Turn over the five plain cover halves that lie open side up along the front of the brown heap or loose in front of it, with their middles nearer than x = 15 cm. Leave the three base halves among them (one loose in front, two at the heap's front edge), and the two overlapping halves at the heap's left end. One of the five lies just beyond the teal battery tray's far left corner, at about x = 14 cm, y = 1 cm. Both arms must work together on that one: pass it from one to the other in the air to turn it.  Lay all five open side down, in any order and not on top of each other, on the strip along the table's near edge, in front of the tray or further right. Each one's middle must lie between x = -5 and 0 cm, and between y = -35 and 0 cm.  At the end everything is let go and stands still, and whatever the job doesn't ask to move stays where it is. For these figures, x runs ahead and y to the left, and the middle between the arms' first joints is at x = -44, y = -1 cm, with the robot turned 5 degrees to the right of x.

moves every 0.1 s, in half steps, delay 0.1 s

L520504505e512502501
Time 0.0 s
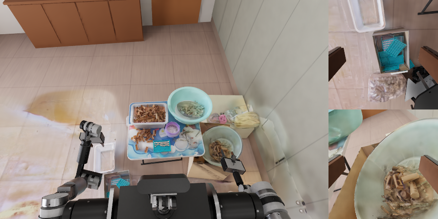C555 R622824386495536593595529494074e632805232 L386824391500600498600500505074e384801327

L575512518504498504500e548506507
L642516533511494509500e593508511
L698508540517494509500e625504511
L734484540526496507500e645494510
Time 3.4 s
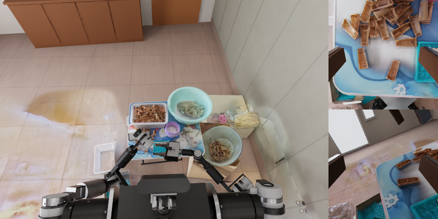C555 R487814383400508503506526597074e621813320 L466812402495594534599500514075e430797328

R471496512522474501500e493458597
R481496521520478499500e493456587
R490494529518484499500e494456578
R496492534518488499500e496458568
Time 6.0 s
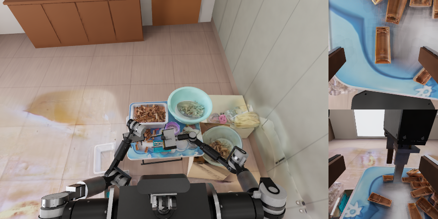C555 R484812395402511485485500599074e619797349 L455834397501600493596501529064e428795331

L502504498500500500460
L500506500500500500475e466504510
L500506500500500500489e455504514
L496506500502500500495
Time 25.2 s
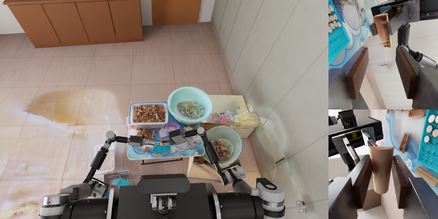C555 R502816398409541487540591505019e607806335 L489816395598518492516405474027e391806321

R524514495503502476500e531492520 L491510511521520525500
R524514495503500476500e529490522 L491510511519518523500
R524514495503500474500 L491510511519518523500
R524512495505502476500 L491510511521520525483
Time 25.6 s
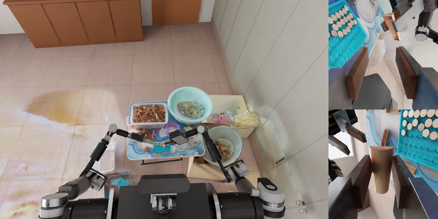C555 R507819396419557489557582506019e612804338 L487818397591538482527414457027e388798332

R524512495505500476500 L493510512521520525483
R524514495503500476500 L493510512519520525493
R522512495503502476500 L491510511519520525500
R522514495503502476500 L493512512521520523500
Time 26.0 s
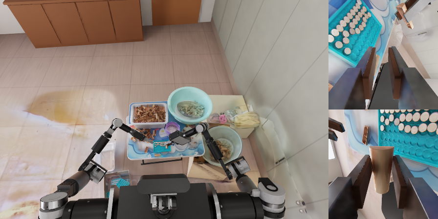C555 R513823395432573491573568507019e614801343 L485821399577560476535430438012e389789343

R522514495505500476500 L493512512521520523500
R522514495505500476500 L493510510519518525500
R522512495503500476500 L493510510519518525500
R522512493503500476500 L493512512521520525500e525472525
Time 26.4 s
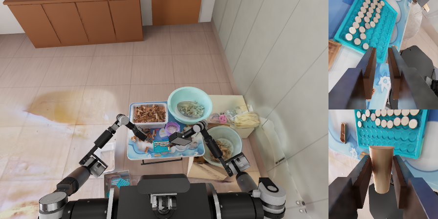C555 R518826393447585493584553509019e614798347 L483824402560576476537447423012e392781350

R520514495503502478500 L495512512521520525500e527474523
R520516495503502478500 L497512510519520523500
R520516493503500476500 L493512510519520523500
R520514493503500476500 L495512510519520525500
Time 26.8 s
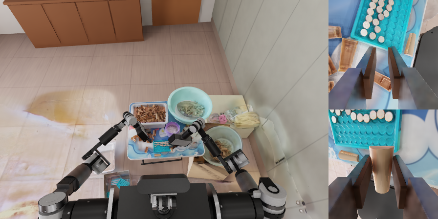C555 R522829392461592495592539509019e612796350 L482826404544588480533464413012e396776354

R518514495505500478500 L494512508519520523500
R510508497503500486500 L498506506513512513500
R510508497501500488500 L498506504511510511500
R514512497501502484500 L496510506513512517500e528502499
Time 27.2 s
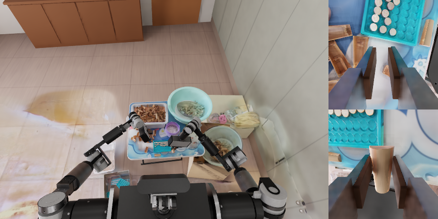C555 R525832391474596496596527510019e609793352 L481828405530594486527478406011e400773357

R512510497501502484500 L496508506513512515500e530506496
R510510495501500486500 L500508502511512511500
R508510496503500488500 L498510502511512513500
R508510498503500488500 L498508504511510513500
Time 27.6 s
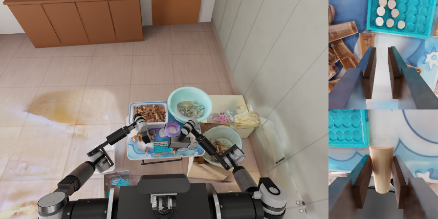C555 R527834390484599498598516509019e607792353 L481830406518598493520489403011e405773356

R508508498501500490500 L498506504509508512500e526512491
R506506500499500490500e480502493 L498506502506508508500e527520487
R506508500501500490500e478504491 L502508500504506506500
R502508496502500492500 L500506502504504506500
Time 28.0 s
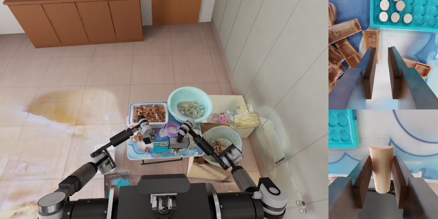C555 R529836390493600499599507509019e604791353 L480832407511599498515497401011e409775355

R504506498500502494500 L500504502504504506500
R504506500500502494500 L500504500504504506500e517514489
R504506498502500494500 L500504500504504504500e517518485
R502504498502500496500 L502506498
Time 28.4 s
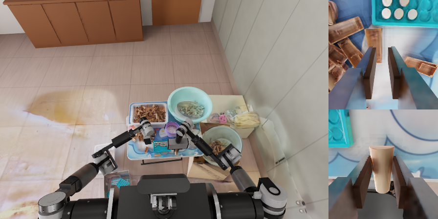C555 R530837389497600499600503509019e602791353 L480833407507600501512500401011e411775354

R502504500 L500504500
R502504500e489508491 L500504500
R502504500e489508489
R500506498 L500504500e512510491
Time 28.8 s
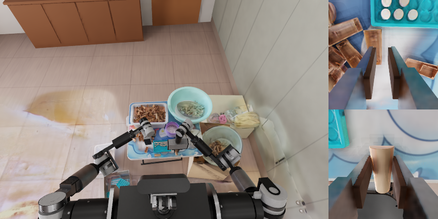C555 R530838389498600500600502509019e601792352 L480833408507600501512500401011e412777353

R500506500500500498500 L500504500e513510489
R500504500 L502504498
R500504500 L500504500
R502504500
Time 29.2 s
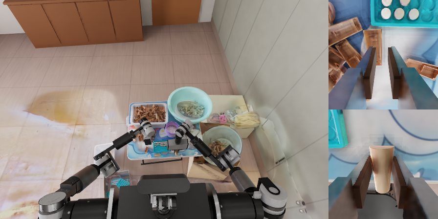C555 R530839389499600500600501509019e601793351 L480834408507600501512500401011e413778352

R502504498 L500504500
R502506498 L500504500
R502506500e493506490 L500504500
Re491506490
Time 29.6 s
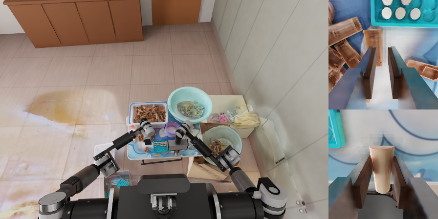C555 R531840389499600500600501509019e601793351 L480835408507600501512500401011e413778352

hold
hold
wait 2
R500502500 L500508500500502502500
R500504500 L500518500
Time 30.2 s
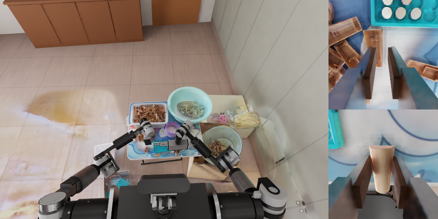C555 R531840389499600500600501509019e600794350 L480836408507600501512500401011e413778352

R500506500 L502520500
R500506500 L502518500
R500504500 L500514500
R500504500 L500512500
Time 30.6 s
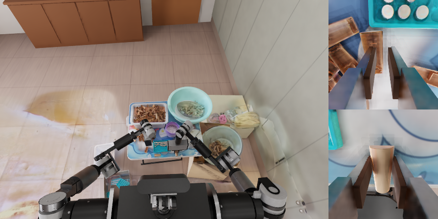C555 R531841389499600500600501509019e600794349 L480840408506600501511500401011e414779351

R500504500500500498514 L500508500500500500488e506510492
R500502500500500498511 L500502500500500500488e506508494
hold
hold
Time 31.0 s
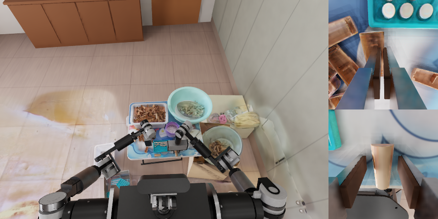C555 R531842389500600500600500509030e600794349 L480840408506600501511500401002e414780350

hold
hold
L500500494
L499500488
L501500486
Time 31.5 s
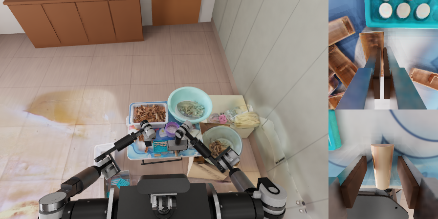C555 R531842389500600500600500509030e600794349 L480840407506600501511500401002e414781350

L501500486
L500500492
L500500498500500500514
L500500500500500500509
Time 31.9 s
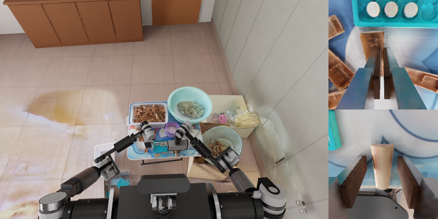C555 R531842389500600500600500509030e600794349 L480840405507600501511500401009e413782349

hold
hold
hold
hold
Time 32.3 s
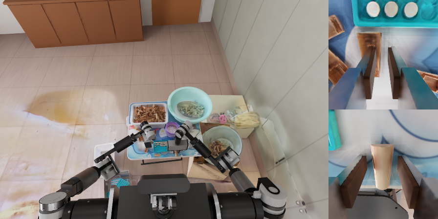C555 R531841389500600500600500509030e600794350 L480840405506600501511500401011e413782349

hold
R500492500 L500490500
R500484500 L498482500
R500480500 L498484506500496500517
R500480500 L501488510500492500517
R498482502e492500498 L501488510500490500506
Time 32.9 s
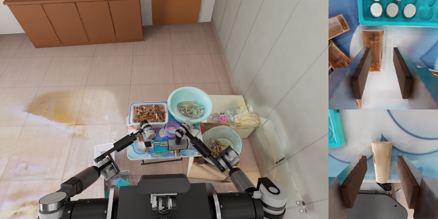C555 R531838389500600500600500509030e599793350 L480837406506600501514500401028e414781350

R498482502e490500497 L501488510500490500500
R498490498 L500494506
hold
hold
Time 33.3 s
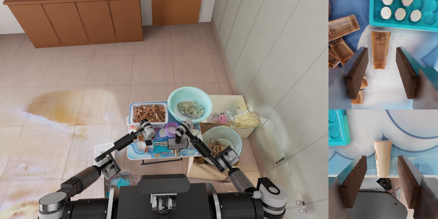C555 R531836389500600500600500509030e598793350 L480836407506600501518500402028e415780350

hold
L500500500500484500500
L500500500498468498500
L502500500498464498500
L500500500498464500500
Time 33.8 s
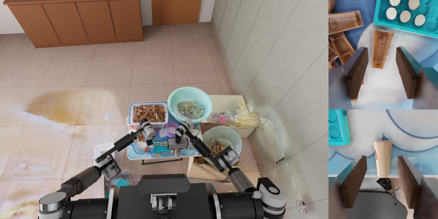C555 R531836389500600500600500509030e598793350 L480836407506600502540499409028e416781349

L500500498498466500500
L502500500498466500500e498498502
L502500500496464498500e496496504
L498500502498464500500
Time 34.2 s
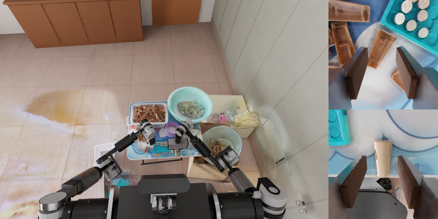C555 R531836389500600500600500509030e598793350 L480835407506600501561497421028e417782348

L500500500498464500500
L502500498498464498500
L502500498498464498500e494496504
L502502500496464500500e492492508
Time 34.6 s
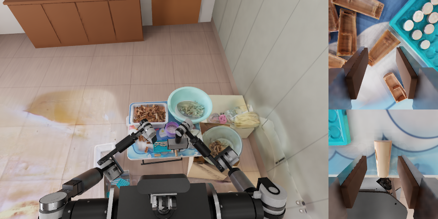C555 R531836389500600500600500509030e598793350 L480836407506600501583495444028e418783347

L498500502498466500500
L500498500498466500500
L500500500496464500500
L502500500498464498500e494494506
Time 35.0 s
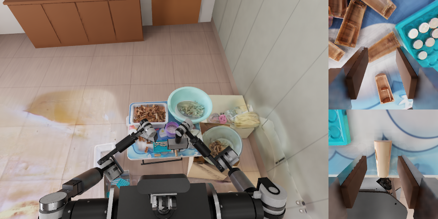C555 R531836389500600500600500509030e598793350 L480836407506600501595494469028e418783347

Re496506492 L502500500498464498500e486494509
Re494506492 L498500502498464500500
L500500500498464500500
L502500498496466500500
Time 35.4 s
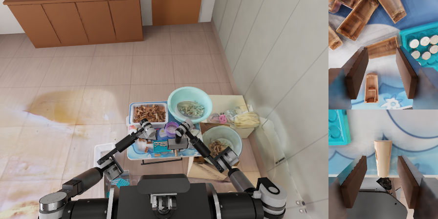C555 R530836389500600500600500509030e597793349 L479836407506600501600494493028e418782348

L502500500496466500500e492494506
L500500500498464500500e487492511
L496500502498464500500
L500500500498464498500
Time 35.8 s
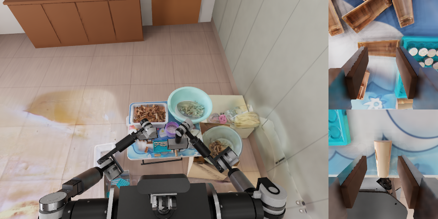C555 R531836389500600500600500509030e597793349 L479836407506600501598494521028e418782348

L502500498498464498500
L502502498498464500500e492494506
L502500500498464500500e489490513
L496498502498466500500
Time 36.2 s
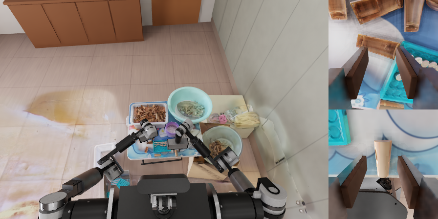C555 R531836389500600500600500509030e597793349 L480836407506600501588494547028e419783347

L500500500496466500500
L502502500496464500500
L502500500498464498500e492496506
L502500500498464498500e484494509
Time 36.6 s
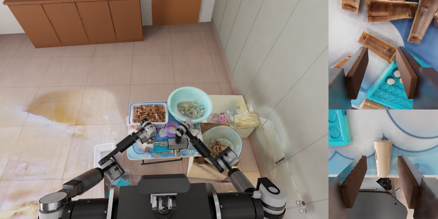C555 R531836389500600500600500509030e597793349 L480836407507600500569495572028e420783347

L498500502498464500500
L500500500498464500500
L500500500498466500500
L502500500498466500500e492494506
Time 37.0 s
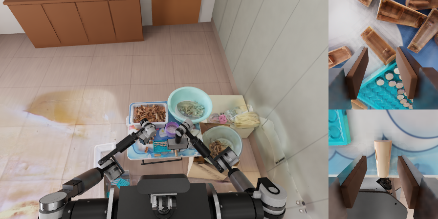C555 R531836389500600500600500509030e597793349 L480836407507600501550496587028e419783347

L502500498496464500500e487492511
L496500502498464500500
L500500502498464498500
L502500498496464498500
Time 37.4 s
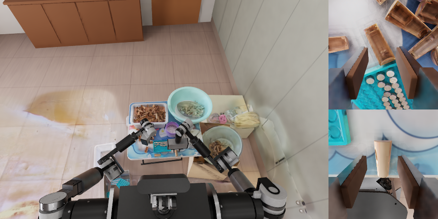C555 R531836389500600500600500509030e597793349 L480836407507600501523498597028e419782348

L502500498498464500500e492494506
L502500500498464500500e487492511
L496500502498466500500
L500500500498466500500
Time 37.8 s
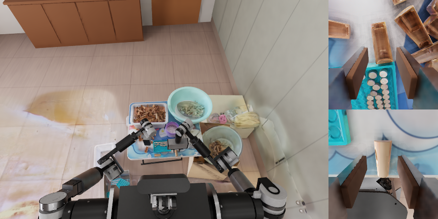C555 R531836389500600500600500509030e597793349 L480836407507600501492500600028e419782348

L502504500498480500500
L502506500
L500506500
L500506500
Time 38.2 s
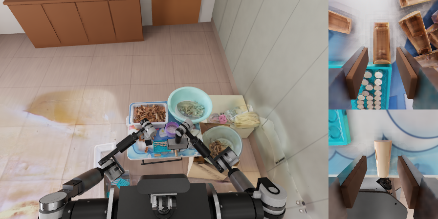C555 R531836389500600500600500509030e597793349 L480837407507600500487500599028e420783347

L500506500
L500506498
L500504498e490498505
L500504500e490496507
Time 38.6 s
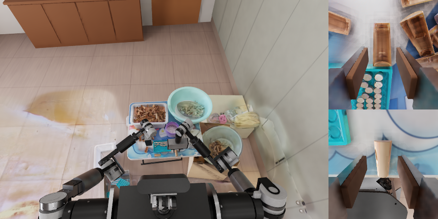C555 R531836389500600500600500509030e597793349 L480838407507600500487501599028e420783347

L500504502
L500504500
L500504500
L500506500
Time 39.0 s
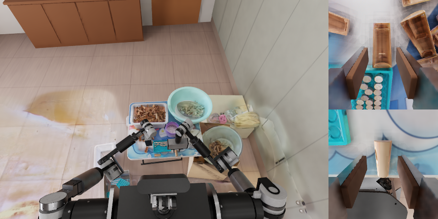C555 R531836389500600500600500509030e597793349 L480839407507600500487501599028e419783347

L500506500
L500504500
L500504500
hold
